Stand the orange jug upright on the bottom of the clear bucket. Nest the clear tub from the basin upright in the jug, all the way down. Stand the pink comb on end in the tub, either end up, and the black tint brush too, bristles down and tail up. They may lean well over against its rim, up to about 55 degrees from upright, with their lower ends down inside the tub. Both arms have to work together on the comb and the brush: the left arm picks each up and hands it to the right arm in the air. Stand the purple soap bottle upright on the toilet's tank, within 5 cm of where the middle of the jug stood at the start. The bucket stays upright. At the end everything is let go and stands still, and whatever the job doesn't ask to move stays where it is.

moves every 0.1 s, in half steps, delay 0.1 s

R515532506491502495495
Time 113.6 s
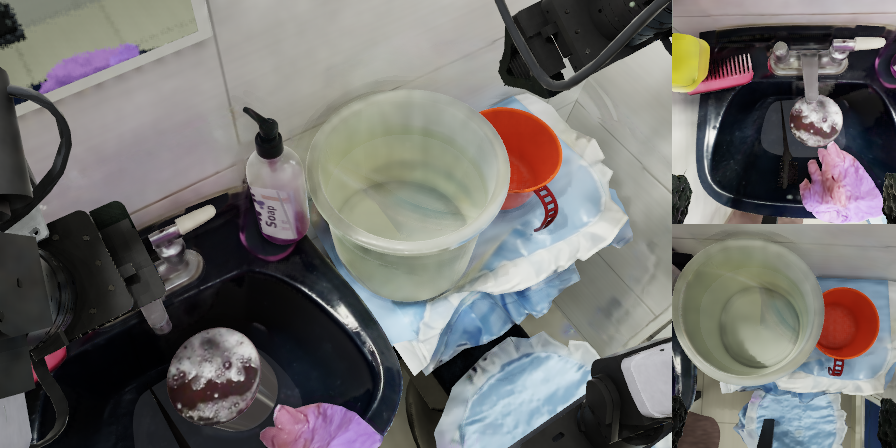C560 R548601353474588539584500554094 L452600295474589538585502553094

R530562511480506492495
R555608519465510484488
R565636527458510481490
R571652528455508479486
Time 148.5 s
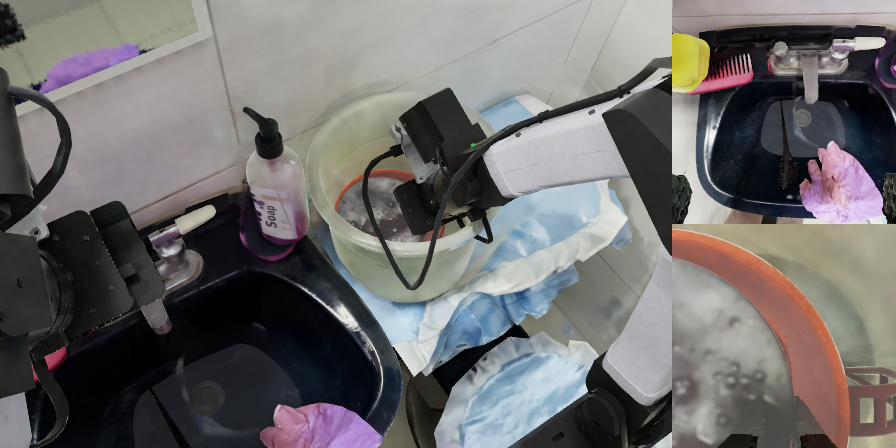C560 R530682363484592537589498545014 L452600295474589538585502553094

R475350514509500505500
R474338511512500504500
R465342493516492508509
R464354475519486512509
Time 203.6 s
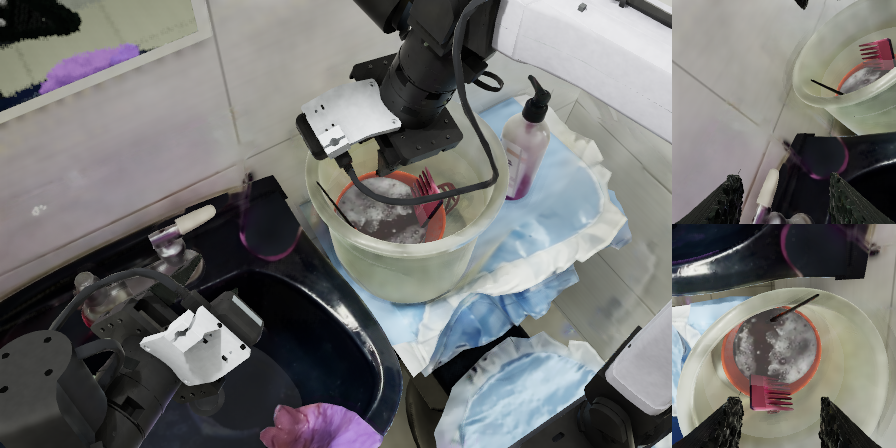C560 R512630347476597509454481587040 L473627312536526589566561456044

hold
hold
hold
hold
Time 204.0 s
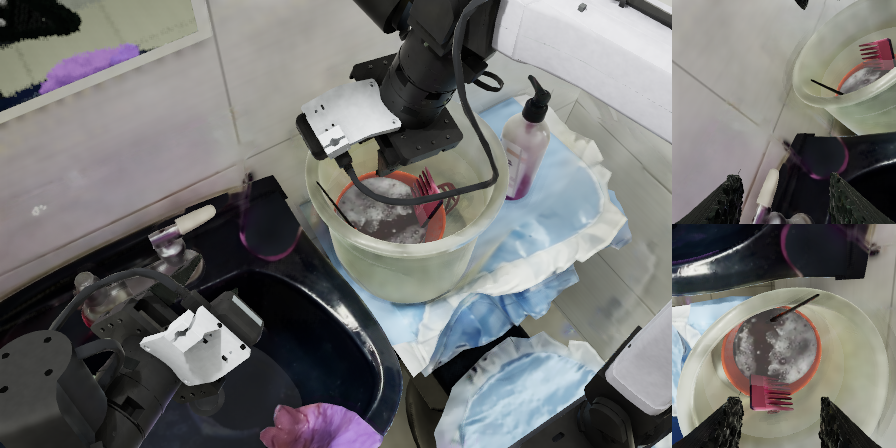C560 R512630347476597509454481587040 L473627312536526589566561456044

hold
hold
hold
hold
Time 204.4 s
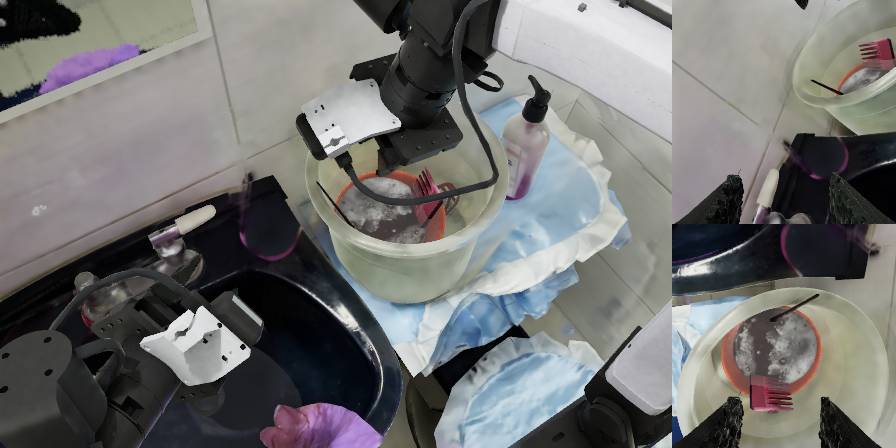C560 R512630347476597509454481587040 L473627312536526589566561456044

done
